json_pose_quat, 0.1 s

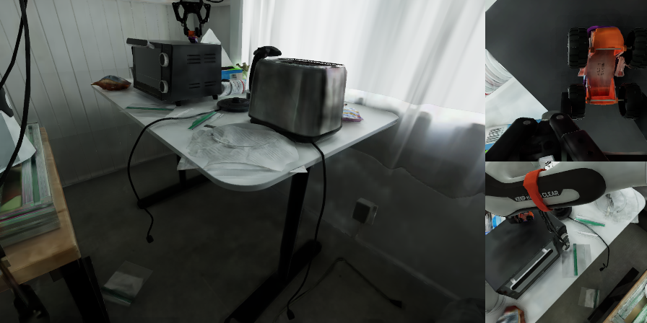R 621 265 241, 1 1 -100, -79 61 0, 52. Camera 119 -658 250, 56 67 -48, 78 -63 3
{"arm": {"position": [0.621, 0.265, 0.241], "rotation": [0.009, -0.441, 0.897, 0.003], "gripper": 0.052}}

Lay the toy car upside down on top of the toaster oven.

{"arm": {"position": [0.621, 0.265, 0.232], "rotation": [0.002, -0.441, 0.898, 0.002], "gripper": 0.018}}
